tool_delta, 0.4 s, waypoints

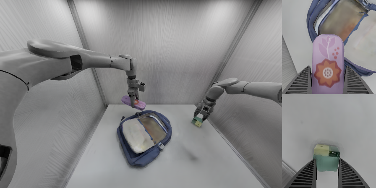R 538 594 490, 9 99 10, -74 0 67, 57. L -50 451 539, 5 100 5, -35 6 -93, 89. Base. Camera 675, 0 55 83, 100 0 0

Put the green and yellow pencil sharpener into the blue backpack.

R500500500500500500501 L678553592482523545494 B500500499
